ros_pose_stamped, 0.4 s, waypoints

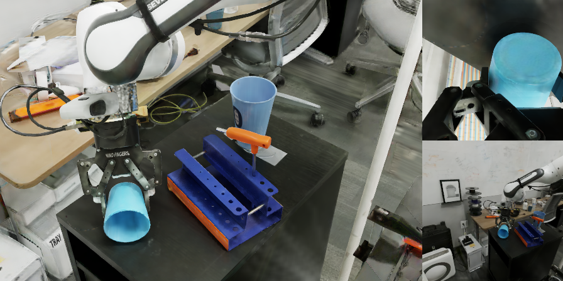R 576 164 42, -40 36 -84, -69 -73 2, 69. Camera 87 566 735, 46 -60 -65, -80 -60 0
pose: {position: {x: 0.5760, y: 0.1639, z: 0.0415}, orientation: {x: -0.891, y: 0.356, z: 0.264, w: 0.095}}
gripper: {position: 0.0689}

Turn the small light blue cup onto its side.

pose: {position: {x: 0.5800, y: 0.1685, z: 0.0316}, orientation: {x: -0.885, y: 0.344, z: 0.294, w: 0.114}}
gripper: {position: 0.0293}
